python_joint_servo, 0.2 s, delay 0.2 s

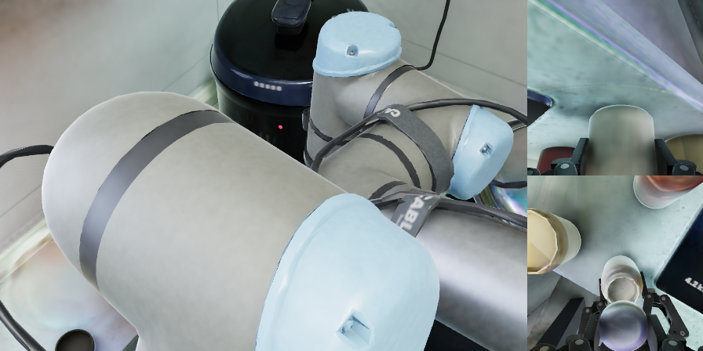R joints -50 -69 -129 -72 92 48, 329 -102 171, 0 0 -100, -13 -99 0, 43. L joints -134 -116 -146 29 122 145, 333 -104 36, 72 3 -70, -4 100 0, 57. Camera -119 -4 799, 67 -2 -74, -3 -100 0
right.servo_j([-0.874, -1.210, -2.252, -1.254, 1.597, 0.831])
right.gripper.move(0.043)
left.servo_j([-2.340, -2.017, -2.544, 0.503, 2.122, 2.528])
left.gripper.move(0.057)

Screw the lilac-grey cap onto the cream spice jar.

right.servo_j([-0.896, -1.255, -2.276, -1.185, 1.597, 0.811])
right.gripper.move(0.003)
left.gripper.move(0.016)
